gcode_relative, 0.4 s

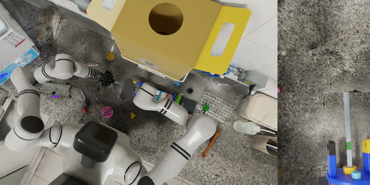R 319 -80 62, 13 2 -99, 99 8 13, 15. L 302 120 66, 15 -37 -92, 99 8 13, 7. Camera 216 -84 933, 10 4 -99, 41 -91 0

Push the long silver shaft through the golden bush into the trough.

T1 G91 G1 X-0.1 Y-0.8 Z-0.1 A0.2 B-0.4 C0.0 S29.6
T2 G91 G1 X1.3 Y-12.4 Z0.1 A0.0 B0.0 C0.0 S0.0
